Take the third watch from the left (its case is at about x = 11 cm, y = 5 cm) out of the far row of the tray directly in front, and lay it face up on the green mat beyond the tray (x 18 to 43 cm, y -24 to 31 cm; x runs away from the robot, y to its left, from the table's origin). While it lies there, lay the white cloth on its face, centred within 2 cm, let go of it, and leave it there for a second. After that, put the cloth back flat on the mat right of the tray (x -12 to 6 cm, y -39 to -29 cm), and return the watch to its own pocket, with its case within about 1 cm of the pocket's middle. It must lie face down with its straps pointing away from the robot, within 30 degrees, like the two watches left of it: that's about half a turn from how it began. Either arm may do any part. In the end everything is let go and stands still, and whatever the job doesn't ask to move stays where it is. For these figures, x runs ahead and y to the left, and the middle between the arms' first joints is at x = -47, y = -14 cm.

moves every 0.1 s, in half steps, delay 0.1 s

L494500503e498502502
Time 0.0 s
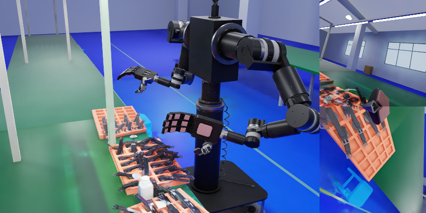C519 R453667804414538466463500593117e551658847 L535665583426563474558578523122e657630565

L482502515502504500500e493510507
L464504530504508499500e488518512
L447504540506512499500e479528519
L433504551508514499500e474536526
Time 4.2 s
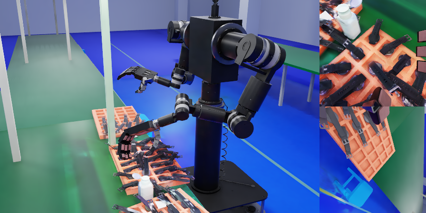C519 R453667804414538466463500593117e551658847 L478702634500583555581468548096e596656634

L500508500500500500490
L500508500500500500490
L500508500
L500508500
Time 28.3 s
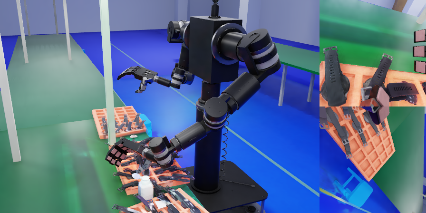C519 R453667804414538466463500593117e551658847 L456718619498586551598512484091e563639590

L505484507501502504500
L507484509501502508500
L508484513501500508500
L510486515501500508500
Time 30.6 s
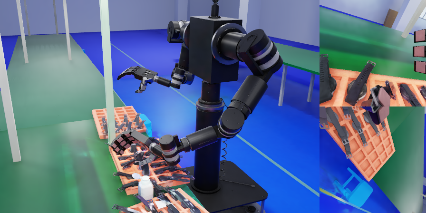C519 R453667804414538466463500593117e551658847 L459708627484584552594530482091e576646589

L492484511501500508500
L490486512501502508500
L488486512
L488486512501500504500
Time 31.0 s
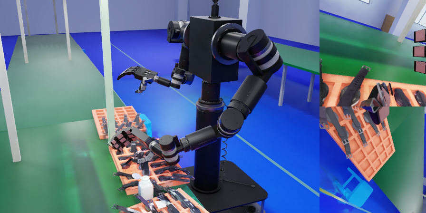C519 R453667804414538466463500593117e551658847 L457705629480582553592535481091e576646590

L493492507e500504514
Le500504512
hold
hold
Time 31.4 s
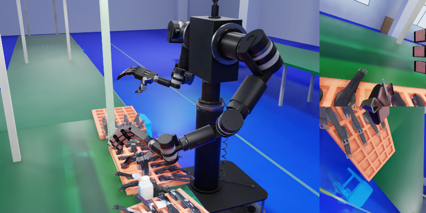C519 R453667804414538466463500593117e551658847 L456704630478582553591536481091e575646592

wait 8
L493496505499498494500
L485492510497498490500
L489494508497500494500
L489496508497500494500
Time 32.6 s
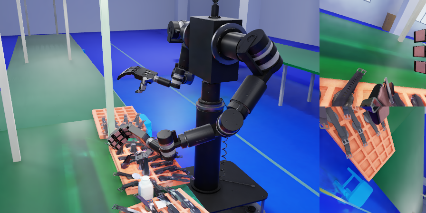C519 R453667804414538466463500593117e551658847 L454703631482584552593531482091e575646591

L487496508497498490500
L487494508497498492500
L489496508497500494500
L489498510497500494500
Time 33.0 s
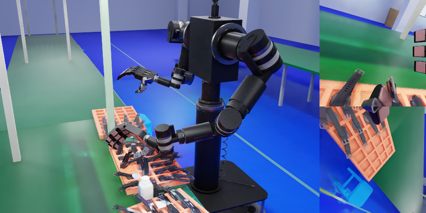C519 R453667804414538466463500593117e551658847 L452702633486585550595526482091e574645591

L489496508497498494500e492500511
L491498507497498494500
L491500507499500494500
L491502507499500496500
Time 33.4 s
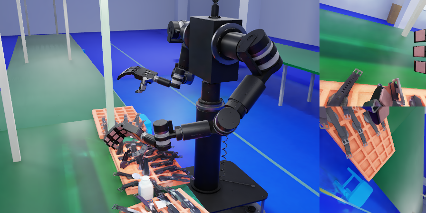C519 R453667804414538466463500593117e551658847 L450702635491587549596520483091e571645593

L491502505497498496500
L495502505
L495502505499500496500
L495504505
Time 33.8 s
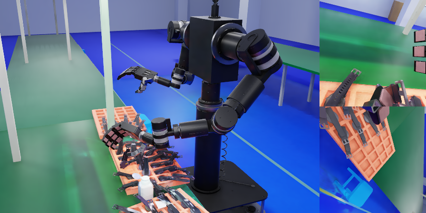C519 R453667804414538466463500593117e551658847 L448703636493588548597517483091e569644594

L494502503
L494502503498500498500
L495502505
L495502505500500498500
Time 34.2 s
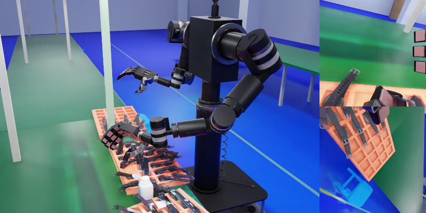C519 R453667804414538466463500593117e551658847 L447703637494588547597516483091e568643595

L496504503499500496500
L496502503
L495502505500500498500
L495504505499498496500
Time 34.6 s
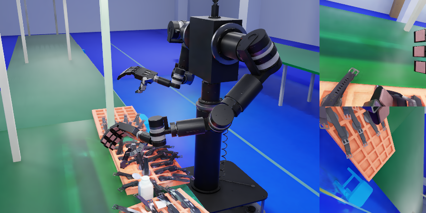C519 R453667804414538466463500593117e551658847 L446704638496588547598514483091e566643595

L496504503
L496502503
L494502503498500498500
L497504505
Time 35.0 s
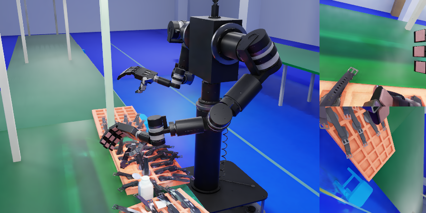C519 R453667804414538466463500593117e551658847 L445705638497589546598512484091e565642596

L498502502
hold
L500502500
L498504500
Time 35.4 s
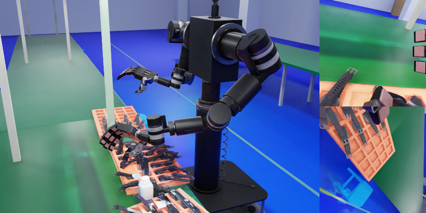C519 R453667804414538466463500593117e551658847 L445705638497589546598512484091e564642597

L500500500
L500500500
hold
hold
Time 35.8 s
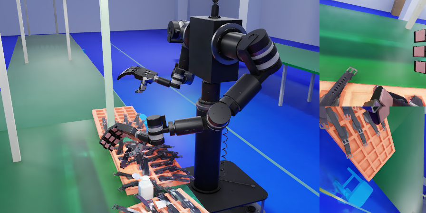C519 R453667804414538466463500593117e551658847 L445705638497589546598511484091e564642597

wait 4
L500500498
L501500496
L501500496
L501500496
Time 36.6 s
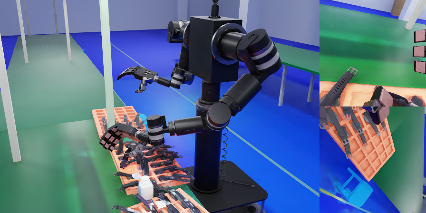C519 R453667804414538466463500593117e551658847 L445705638497589546598512484091e564642597

hold
hold
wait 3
L507502493508488499500
L515502490518474497500
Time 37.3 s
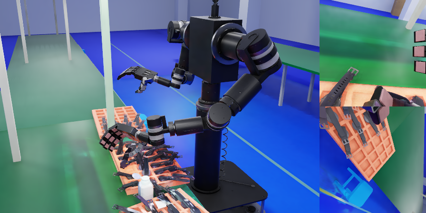C519 R453667804414538466463500593117e551658847 L445705637496588547598512486091e566643596

L521504489520472497500
L521504489518472497500
L519506491520472497500
L519504495520472499500
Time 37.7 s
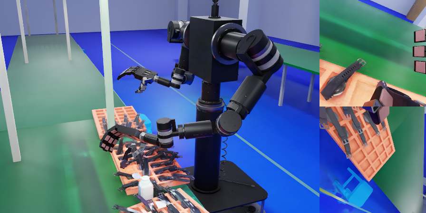C519 R453667804414538466463500593117e551658847 L449705635487581557599510509091e577649598

L520504501518472501496
L521504505519472503500
L520504509519472503495
L518504511519474503494
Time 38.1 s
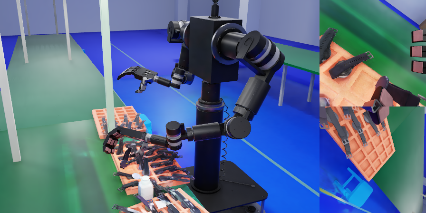C519 R453667804414538466463500593117e551658847 L453706635470571564594509534080e588655607

L514502510514484502500
L510502511512486500495
L508500511510482502500e517506562
L508502515510484502500e517502570
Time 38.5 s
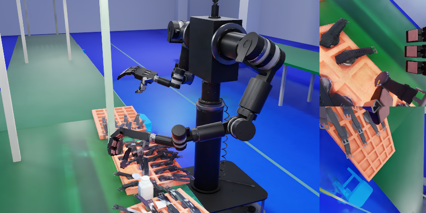C519 R453667804414538466463500593117e551658847 L455706637460565565588507547076e593657617

L506502511508488501500
L501502510506492501495
L500502510504494501495
L500500510504494501500
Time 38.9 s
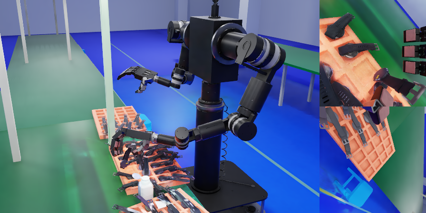C519 R453667804414538466463500593117e551658847 L455706639455561565585506553071e595657626

L499500508504496501500e495494537
L499500508502496502500e493492537
L499500508
L499500508504498501500
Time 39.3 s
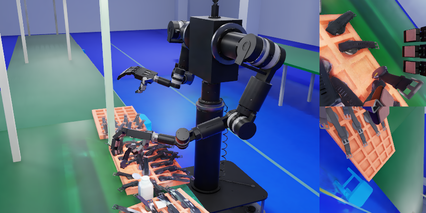C519 R453667804414538466463500593117e551658847 L455706640452560565583506555071e594656632

L499500504504496501500
L499502504e494492529
L499500506e492492529
L499500506502496500500
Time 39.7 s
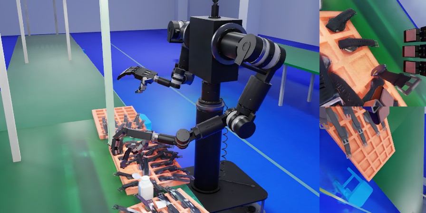C519 R453667804414538466463500593117e551658847 L455706641451558565582505557071e593655636

L499500504
L499500506502498502500
L499500504502496502500
L499500506
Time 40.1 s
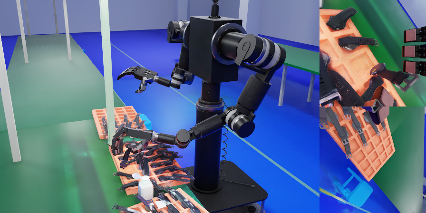C519 R453667804414538466463500593117e551658847 L455706642449557564580505559071e593654639

L499500506502498502500
L499500504e491490524
Le493492521
hold
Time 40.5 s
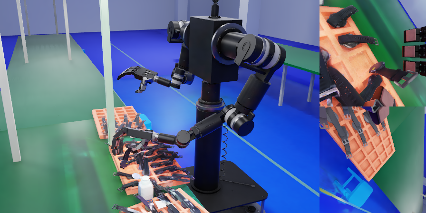C519 R453667804414538466463500593117e551658847 L454706643448556564580506560071e592653642

hold
hold
hold
hold
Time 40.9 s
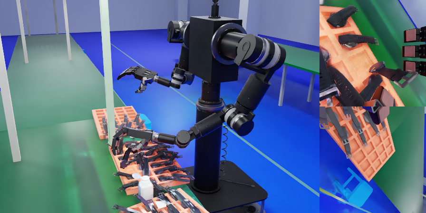C519 R453667804414538466463500593117e551658847 L454706643448556564580505560071e592652642

hold
L498502498500496498494
L497504496500492498494
L497502496498492500500
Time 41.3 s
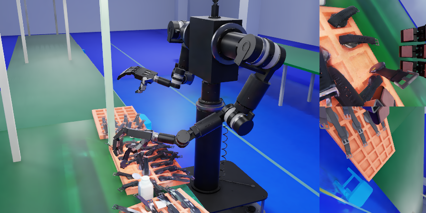C519 R453667804414538466463500593117e551658847 L454707642446557562578505562065e590651645

L497502496500494500500
L498502498500494500500
L498502498500496500493
L496502499500498500493
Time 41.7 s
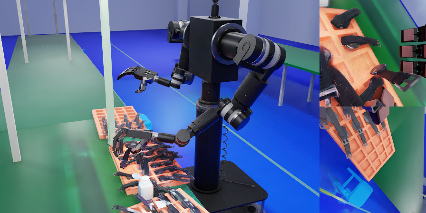C519 R453667804414538466463500593117e551658847 L454707642445557561576504565056e586647652

L495502497
L497502496
L497502496
L495502497
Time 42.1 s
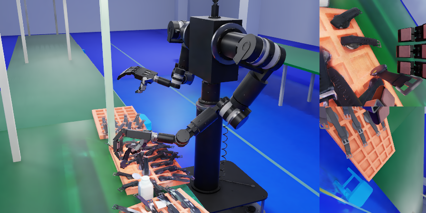C519 R453667804414538466463500593117e551658847 L453707641445558561576504565057e584646653

hold
L498500498498500502492
L498502498498500502492
L495502497
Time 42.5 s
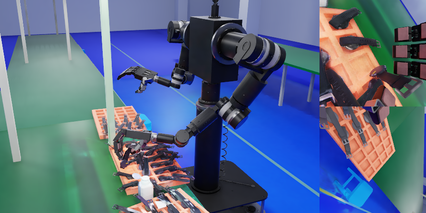C519 R453667804414538466463500593117e551658847 L453708641446558561577504564050e584645652

L495500497
L498500498500498502483
L500502500500498502482
hold
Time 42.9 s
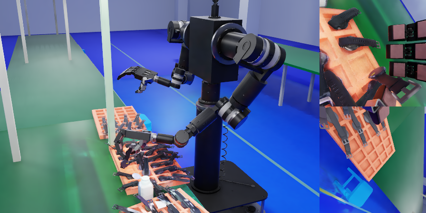C519 R453667804414538466463500593117e551658847 L452708640445557561576504564031e583645652

hold
hold
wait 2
L498500500498498502478
L498500500498498502478
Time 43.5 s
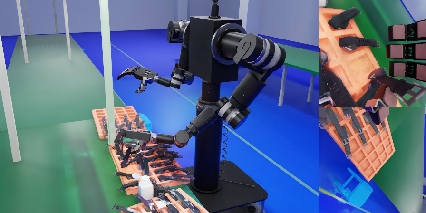C519 R453667804414538466463500593117e551658847 L452708640446557561576504564002e583645652

L500502500498498502507
hold
hold
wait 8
L500500500500500500525
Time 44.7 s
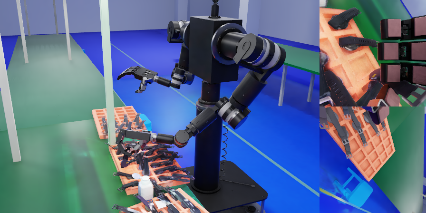C519 R453667804414538466463500593117e551658847 L452708640446558561576504564006e583645652

L500500500500500500525
L500500500500500500508
hold
hold
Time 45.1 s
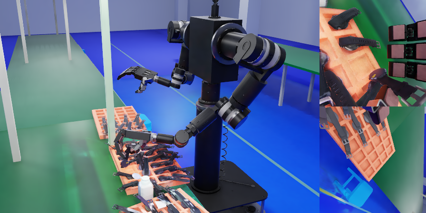C519 R453667804414538466463500593117e551658847 L452708640446558561576504564031e583645652

hold
hold
L500500500500500500520
L500500500500500500520
L500500500500500500506
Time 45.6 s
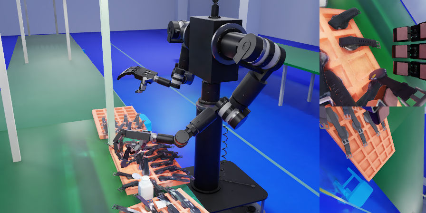C519 R453667804414538466463500593117e551658847 L452708640446558561576504564052e583645652

hold
hold
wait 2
L498500502500502500500
L499500504502504502500
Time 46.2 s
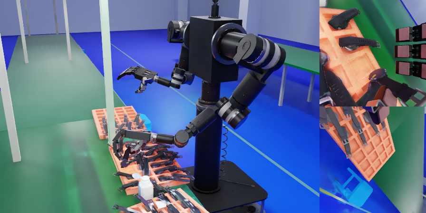C519 R453667804414538466463500593117e551658847 L452708640446558561577504564051e583645651

L499500504502506502500
L498502502502506502500
L496500503502506502500e506514475
L498500502e509514478
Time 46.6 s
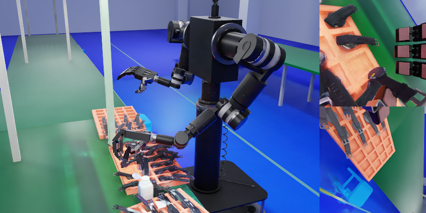C519 R453667804414538466463500593117e551658847 L452707641448555565579504561051e583646649

L499502504500504502500
L499502504500506502500
L498500502502506502500
L497500505
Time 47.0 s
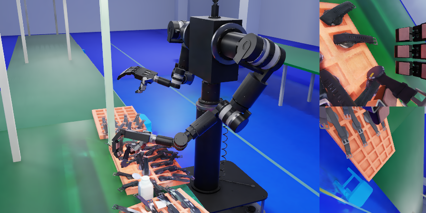C519 R453667804414538466463500593117e551658847 L451708642449554567581504558051e583648645

L497500505502504500500
L496500503502506502500e501508480
Le503508481
hold
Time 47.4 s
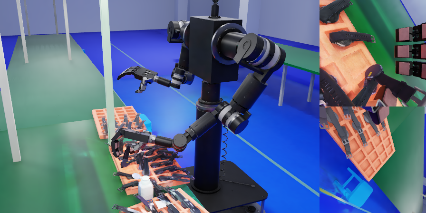C519 R453667804414538466463500593117e551658847 L451708642451553569583504556051e583649643

hold
hold
L498500500489500494500
L496500501478502487500
L496498503483502492500
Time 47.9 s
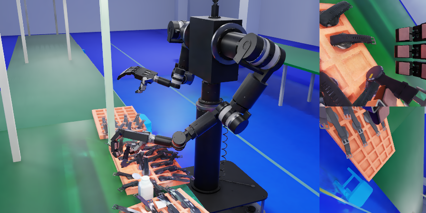C519 R453667804414538466463500593117e551658847 L450708642453559566583504556051e583649643

L496498501485502494495
L496502501484502490495
L494500501480502491500e507508495
L496498501489500496500e510510486
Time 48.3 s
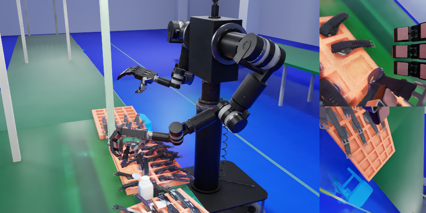C519 R453667804414538466463500593117e551658847 L449708642458571557584506554046e584649646

L498500500489502494500
L498502500484502490500
L494500501481502493500
L496500501487502496500e500506490
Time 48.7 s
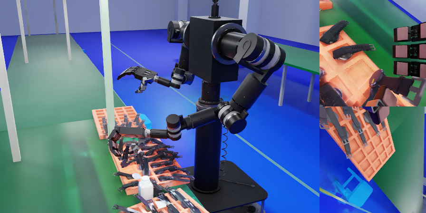C519 R453667804414538466463500593117e551658847 L449709642463579549585507552046e584650645

L496500501491502495494e500506488
L496502499487502492494
L496500501485500492500
L496500501485502494500
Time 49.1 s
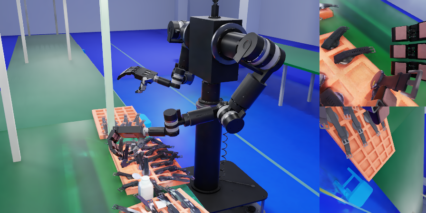C519 R453667804414538466463500593117e551658847 L448709642468585542586507551040e583649645

L498500502491502497500e496500499
hold
hold
hold
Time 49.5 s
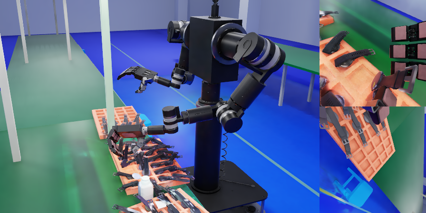C519 R453667804414538466463500593117e551658847 L448709642469586539586508550039e583649645

hold
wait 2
L500500498500500500490
L500500498500500500490
hold
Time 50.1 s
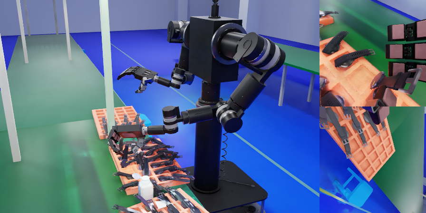C519 R453667804414538466463500593117e551658847 L448709642469586540586508550030e583649645

hold
hold
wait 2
L500500500500500500488
L500500500500500500488
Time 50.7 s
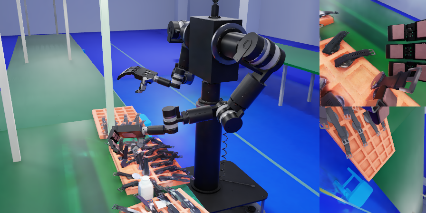C519 R453667804414538466463500593117e551658847 L448709642469586540586508550017e583649645

hold
hold
hold
hold
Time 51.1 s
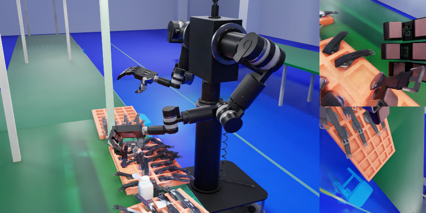C519 R453667804414538466463500593117e551658847 L448709642469586540586508550017e583649645

hold
L500500500500500500492
L500500500500500500492
hold
hold
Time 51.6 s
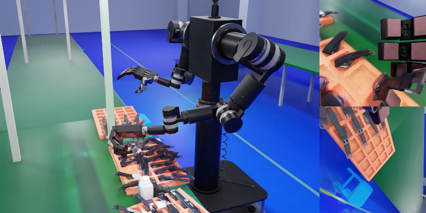C519 R453667804414538466463500593117e551658847 L448709642469586540586508550007e583649645

hold
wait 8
L500492500
L500484500
L500474500
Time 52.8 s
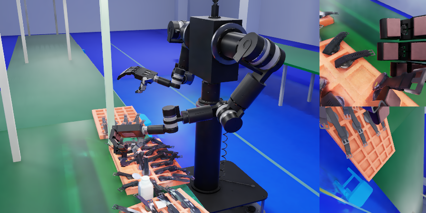C519 R453667804414538466463500593117e551658847 L448707642469586540586508550006e583649647

L500466500
L499454492
L496444486e502496514
L497466492e502502502
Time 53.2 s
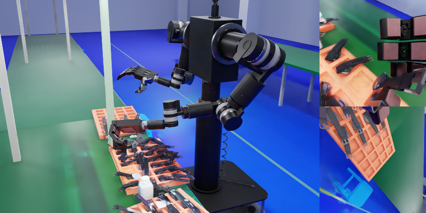C519 R453667804414538466463500593117e551658847 L448699641469586540586507550007e583647651

L499490496
hold
hold
hold
